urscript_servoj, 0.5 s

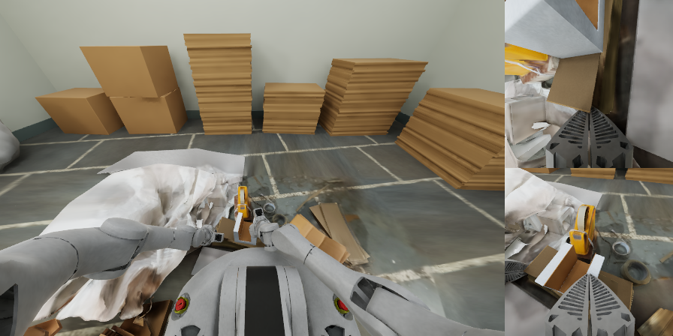R joints -40 -12 -45 -81 41 -36 -32, 525 14 175, 60 16 -79, 26 -97 0, 0. L joints 5 30 114 -48 -14 11 1, 534 256 58, 50 -7 -86, -85 12 -51, 0. Base. Camera 44 25 976, 78 0 -63, 0 -100 0
servoj([-0.6928, -0.2093, -0.7803, -1.4166, 0.7196, -0.6364, -0.5643]) # right
rq_move(255) # right
servoj([0.0839, 0.5221, 1.9821, -0.8376, -0.2377, 0.1892, 0.0260]) # left
rq_move(255) # left
set_base([0.000, 0.000, 0.0000])

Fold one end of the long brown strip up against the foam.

servoj([-0.6943, -0.2100, -0.7781, -1.4243, 0.7231, -0.6480, -0.5703]) # right
servoj([0.0313, 0.5932, 1.9948, -1.0123, -0.2394, 0.2836, 0.0260]) # left
set_base([0.000, 0.000, 0.0002])
